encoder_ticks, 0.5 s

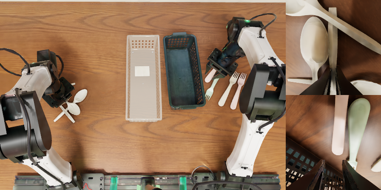R joints -4 131 105 -75 -15 30, 396 -241 44, -17 28 -94, -62 -78 -12, 29. L joints 11 107 63 -46 0 -35, 304 318 14, -1 2 -100, 73 -69 -2, 8. Camera 25 31 888, 32 -1 -95, 0 -100 1
2002,3536,3244,1197,1875,2391,29,2169,3265,2768,1522,2043,1652,8

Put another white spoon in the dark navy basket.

2002,3542,3236,1206,1878,2389,28,2167,3263,2756,1524,2051,1656,0
